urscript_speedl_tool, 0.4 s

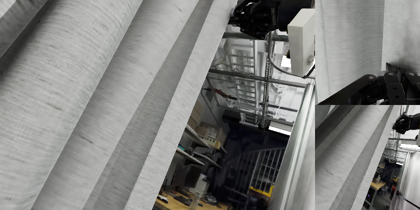R 23 -339 409, -81 4 59, -59 -5 -81, 6. Camera 470, -9 -20 97, 91 -41 0

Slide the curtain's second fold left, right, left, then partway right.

speedl(in_tool([0.002, 0.002, 0.001, 0.00, 0.00, 0.01]), a=5)
rq_move(255)
